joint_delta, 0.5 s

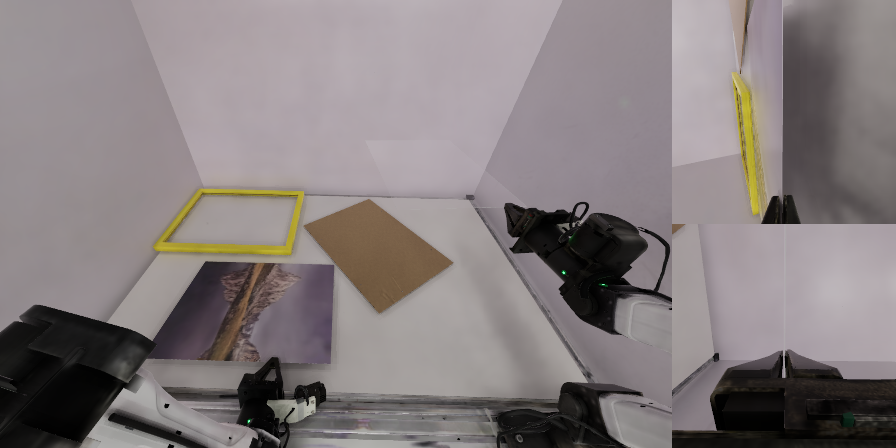R joints -1 59 22 36 -8 91, 359 -383 260, 99 12 -3, 3 -1 100, 1. L joints -101 118 52 -46 -68 -25, 104 128 39, 93 -4 -36, -36 0 -93, 3. Camera -89 6 590, 76 0 -66, 2 -100 1

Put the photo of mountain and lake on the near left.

R501503501501495499499 L503497492506524513497
